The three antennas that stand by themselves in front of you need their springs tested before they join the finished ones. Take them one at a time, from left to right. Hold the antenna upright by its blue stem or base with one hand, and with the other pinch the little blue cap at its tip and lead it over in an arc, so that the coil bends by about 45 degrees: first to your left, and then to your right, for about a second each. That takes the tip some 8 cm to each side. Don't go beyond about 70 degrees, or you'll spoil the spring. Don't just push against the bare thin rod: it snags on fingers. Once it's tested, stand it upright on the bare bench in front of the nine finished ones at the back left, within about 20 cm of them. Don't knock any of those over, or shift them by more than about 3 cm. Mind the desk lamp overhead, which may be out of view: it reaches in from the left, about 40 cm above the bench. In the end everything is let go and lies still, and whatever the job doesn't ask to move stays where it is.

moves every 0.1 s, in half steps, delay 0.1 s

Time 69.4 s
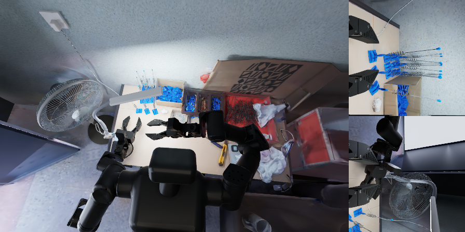C570 R465716309412546509510500599045e595716288 L435769346513535593599500486060e399730205

hold
hold
hold
hold
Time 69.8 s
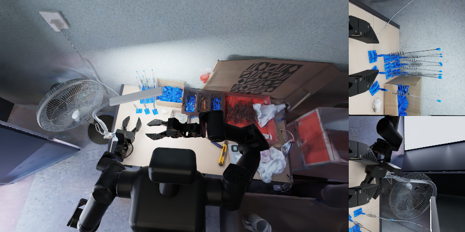C570 R465716309412546509510500599045e595716288 L435769346513535593599500486060e399730205

hold
hold
hold
hold
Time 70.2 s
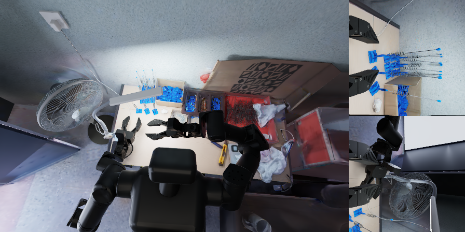C570 R465716309412546509510500599045e595716288 L434769346513535593599500486060e399730205

hold
hold
hold
hold
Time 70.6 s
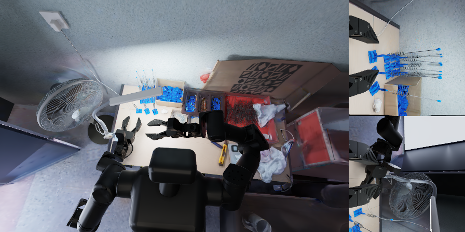C570 R465716309412546509510500599045e595716288 L434769346513535593599500486060e399730205

done
